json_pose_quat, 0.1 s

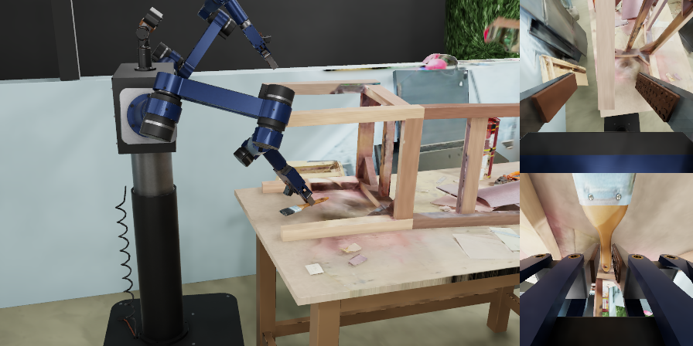R 503 -76 77, 57 26 -78, -42 91 0, 16. L 418 214 506, 57 0 -82, 0 -100 0, 74. Base. Camera 98 -1853 842, 12 93 -34, 99 -13 0
{"right": {"position": [0.503, -0.076, 0.077], "rotation": [0.323, -0.203, 0.922, 0.072], "gripper": 0.016}, "left": {"position": [0.418, 0.214, 0.506], "rotation": [0.000, 0.954, 0.000, 0.301], "gripper": 0.074}, "base": [0.000, 0.000, 0.000]}

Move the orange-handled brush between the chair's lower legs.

{"right": {"position": [0.513, -0.041, 0.068], "rotation": [0.317, -0.201, 0.924, 0.068], "gripper": 0.000}, "left": {"rotation": [0.001, 0.954, 0.001, 0.300], "gripper": 0.075}}
